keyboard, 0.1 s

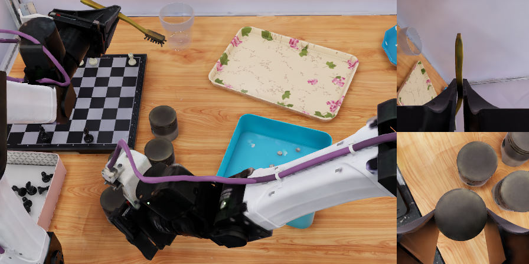R -132 702 368, -70 58 41, 51 1 86, 56. L -190 532 718, 25 -3 97, 15 -99 -7, 7. Camera 765, -4 78 62, 100 5 0

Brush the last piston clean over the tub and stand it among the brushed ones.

R> a1 r2 x16 L> x7
